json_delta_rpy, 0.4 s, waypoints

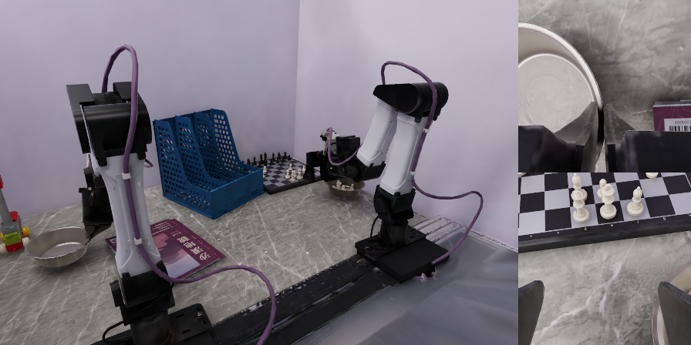R 349 -330 84, 96 -9 -26, -9 -100 -2, 87. L 369 379 60, 61 36 -70, 15 -93 -35, 6. Camera -449 343 506, 81 -45 -38, -49 -87 0

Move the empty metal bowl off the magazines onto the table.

{"right": {"position": {"x": 0.1, "y": 0.0, "z": 0.1}}, "left": {"position": {"x": 20.0, "y": 6.6, "z": -12.3}, "rotation": {"roll": -0.9, "pitch": -3.0, "yaw": -3.6}, "grip": 0.00}}
